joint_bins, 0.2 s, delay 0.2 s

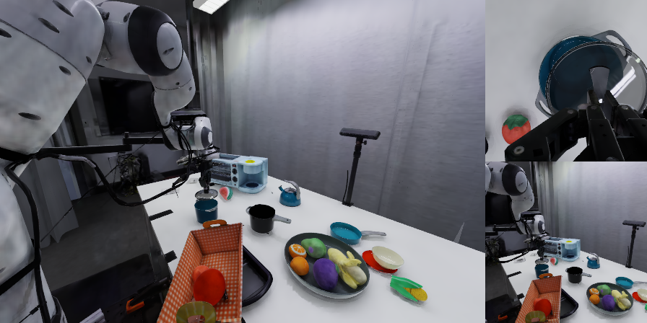R joints 19 33 23 -106 -18 136 93, 488 415 147, 0 0 -100, 66 76 0, 12. Camera 166 -324 497, 57 78 -26, 80 -60 -3

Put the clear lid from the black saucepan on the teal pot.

129 130 127 127 127 131 129 1
